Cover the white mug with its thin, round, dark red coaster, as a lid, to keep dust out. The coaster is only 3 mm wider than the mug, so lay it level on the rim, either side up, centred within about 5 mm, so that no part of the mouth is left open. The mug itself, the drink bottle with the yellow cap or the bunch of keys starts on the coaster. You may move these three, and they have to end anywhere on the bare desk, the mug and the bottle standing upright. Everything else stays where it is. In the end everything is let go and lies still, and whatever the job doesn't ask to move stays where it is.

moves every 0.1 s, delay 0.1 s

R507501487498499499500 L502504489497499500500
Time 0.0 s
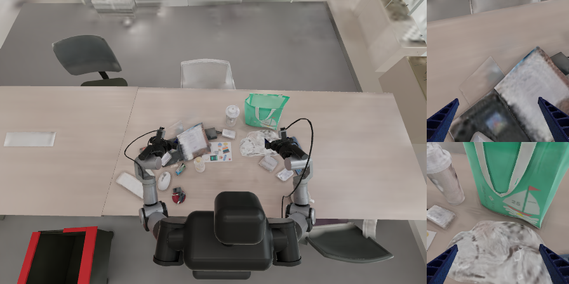C569 R592784372479558578597502524104e609761257 L431785372521559578597501474103e424766259

R513503474495498498500 L503509477494497500500
R524505456490496495500 L505515462489495500493
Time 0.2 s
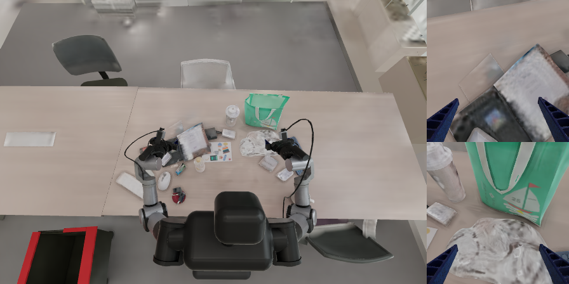C569 R594784368478560577597502525104e611760255 L431786369519561577597500476103e424766258

R529506444487494492500 L507519452485493500493
R533506440484492490500 L509520447482492501493
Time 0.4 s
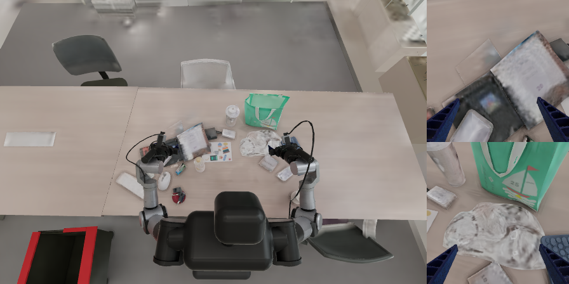C569 R599785358478568570596501529104e615757250 L432790361516569571598497481099e424767254

R532506439481491490500 L510521444479491501500
R533505439479491489500 L509520444477490501494
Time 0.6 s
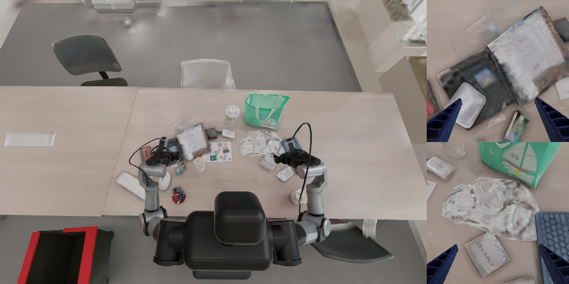C569 R605787345479577560594498535104e621752246 L434794349511578561599495488095e425768252

R533506438479491489500 L509520445476489500500
R533505439479491489500 L510519447477489500495e472482501
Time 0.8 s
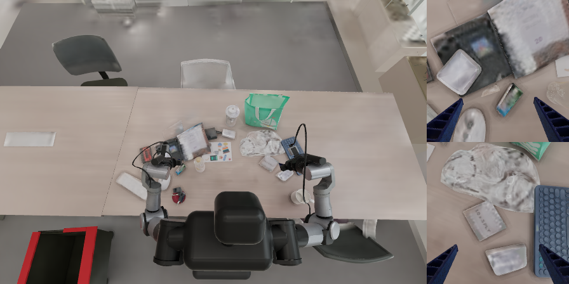C569 R612788332482587545591497542104e626746243 L435799336506588547600494498091e424768252

R532506438479490489500e521459484 L509519446477490501500e449463499
R532506439480491490500e520457480 L503523442477492503495
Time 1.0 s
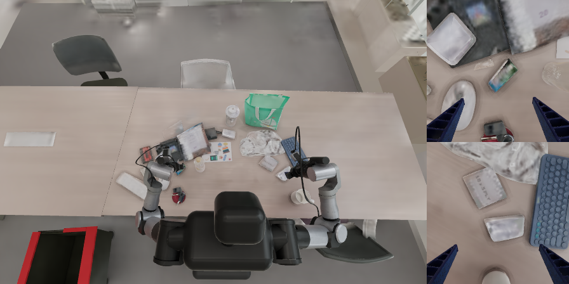C569 R618789319487594530587496549104e630739240 L438802325504595532599493508088e418764253

R533508436480492490500 L506524442479492501500
R532511438484493492500 L506526448483493501494
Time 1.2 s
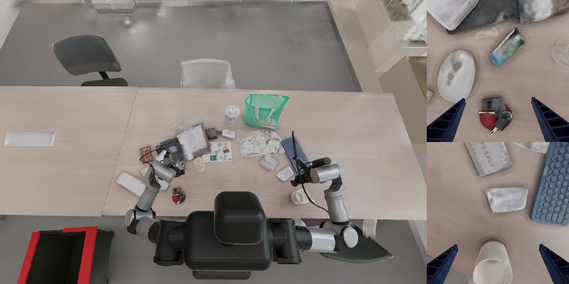C569 R625790307493598516583497556104e634731236 L440807313502599516599496516085e411758252

R530513440487494493500e504476468 L505527453486495501500e491494487
R522518456492498496500e503479473 L504526466492498500495e491494486
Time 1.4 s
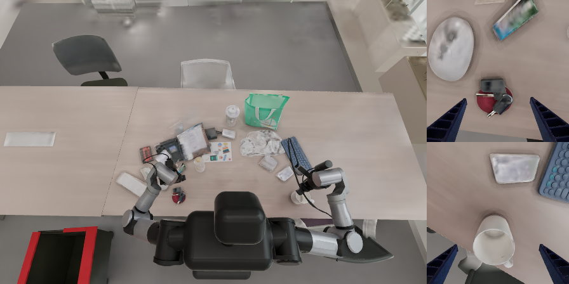C569 R632793294498600505580499560104e635727231 L441813303501600505598498521082e409756250

R513521473497499499500 L501523480
R506513488 L500513490
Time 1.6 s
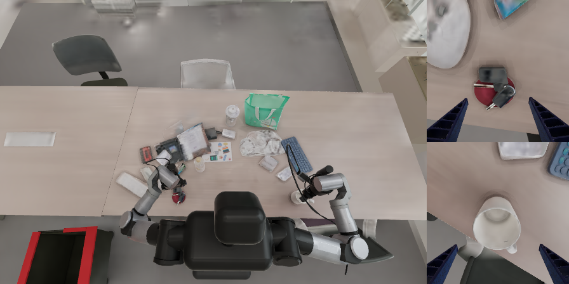C569 R636796287500600500579500561104e635724226 L442818297501600501597499522079e407755248

R502503496 L501504496e497496499
Le497496502
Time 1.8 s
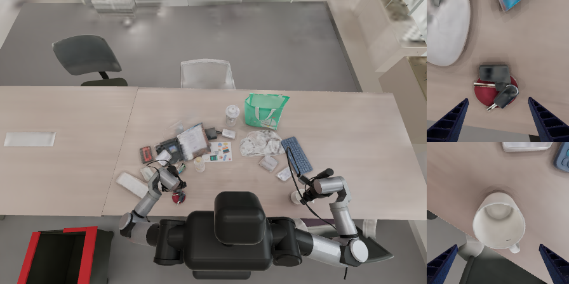C569 R636798285500600500579500562104e635724224 L442820295500600500597500522078e407755246

hold
hold
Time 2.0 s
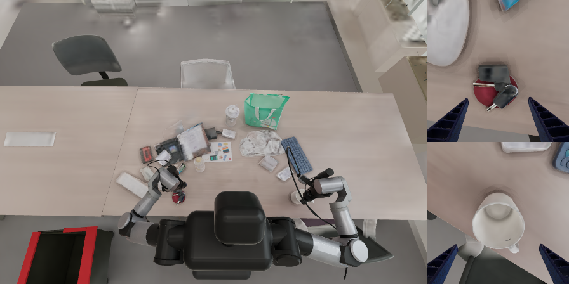C569 R636798285500600500579500561104e635724224 L442820295500600500597500522078e406754246

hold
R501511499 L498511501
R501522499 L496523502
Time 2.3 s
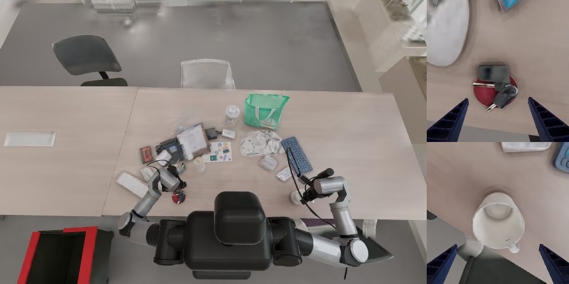C569 R637799285500600500579500562104e635725224 L442820296500600501598499522078e406755246

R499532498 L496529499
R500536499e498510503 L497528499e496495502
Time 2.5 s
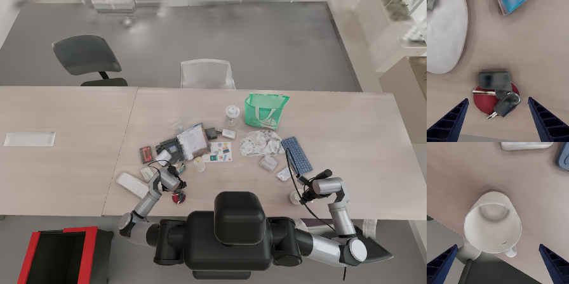C569 R637804285500600500579500561104e634726224 L441825297500600501598499522078e406755245

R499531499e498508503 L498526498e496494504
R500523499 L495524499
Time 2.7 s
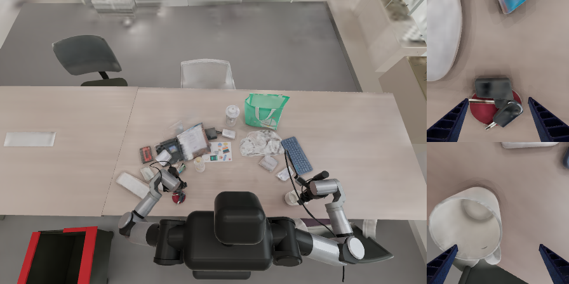C569 R637811285500600500579500561104e634728224 L441831297501600501598499522078e406755246

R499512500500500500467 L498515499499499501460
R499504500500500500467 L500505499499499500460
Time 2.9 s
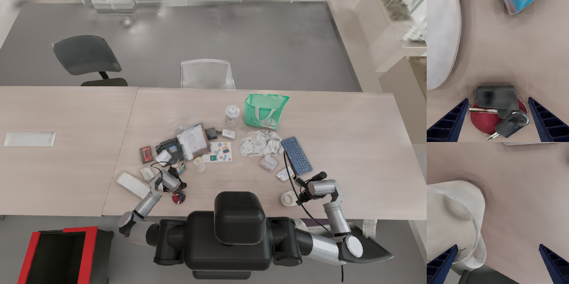C569 R637815284500600500579500561098e633730225 L440835297500600500598500522071e406755246

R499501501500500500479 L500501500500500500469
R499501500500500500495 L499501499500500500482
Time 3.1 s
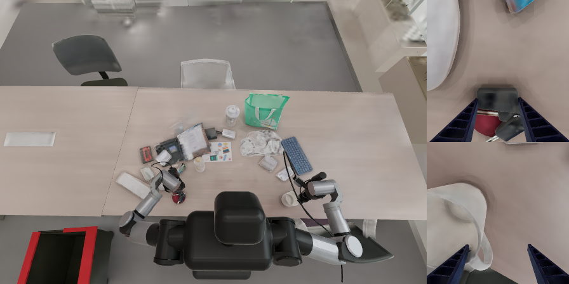C569 R637816284500600500579500562074e633730225 L440836297500600500597500522052e407755246

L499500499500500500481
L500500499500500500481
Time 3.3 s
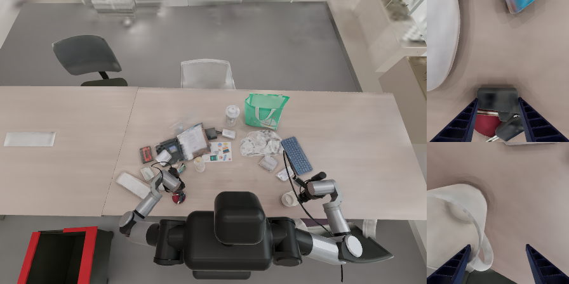C569 R637816284500600500579500562071e633730225 L440836297500600500597500522052e407755246

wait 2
R500500500500500500533 L506491498
R500500500500500500533 L512482497500499500490
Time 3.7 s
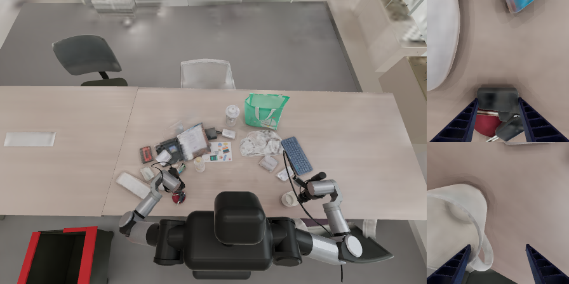C569 R637816284500600500579500561077e633730225 L440835296500600500597500523052e407755246

R500486500500500500521 L530482495501494500490
R500472500500500500505 L545486492501488500490
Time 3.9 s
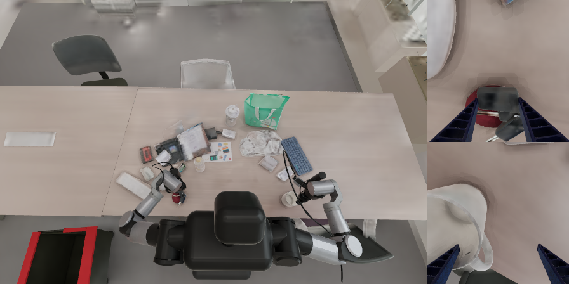C569 R637815284500600500579500561101e633730225 L444832295500600500597500526052e408756246

R496465501 L559496487500485499490e522517516
R491466499 L562502488500483499490e527518519
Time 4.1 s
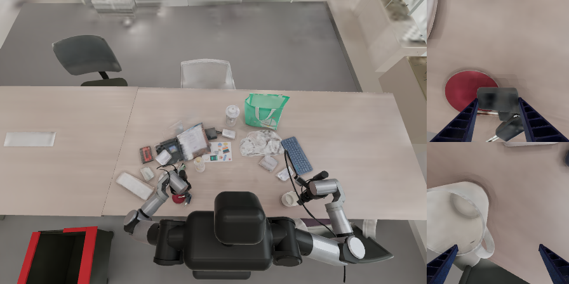C569 R637809284500600500579500561103e634727224 L454830293499600500593500537052e412760248

R478477497 L550509489500490499490
R468488495 L537515492500495499490
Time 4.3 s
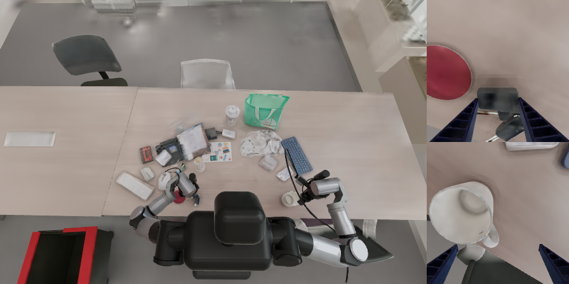C569 R634803284500600500579500561103e635725223 L466831290500600500588500547052e417763251

R466495493 L518515495
R470498494e502490501 L509512498e499496510
